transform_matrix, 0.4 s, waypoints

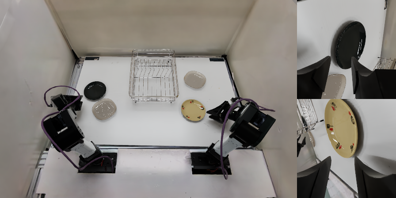R 249 -344 64, 60 58 -55, -27 -50 -82, 41. L 349 458 72, 79 20 -58, 61 -20 77, 39. Camera -168 19 952, 51 1 -86, 0 -100 -1
right matrix: 0.754 -0.274 0.598 0.249 -0.643 -0.498 0.582 -0.344 0.138 -0.823 -0.551 0.064; gripper: 0.041
left matrix: -0.038 0.613 0.789 0.349 0.960 -0.198 0.200 0.458 0.278 0.765 -0.580 0.072; gripper: 0.039

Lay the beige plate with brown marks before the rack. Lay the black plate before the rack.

right matrix: 0.742 -0.212 0.636 0.263 -0.628 -0.551 0.549 -0.353 0.234 -0.807 -0.543 0.069; gripper: 0.040
left matrix: 0.032 0.611 0.791 0.362 0.967 -0.219 0.130 0.445 0.252 0.760 -0.598 0.058; gripper: 0.040
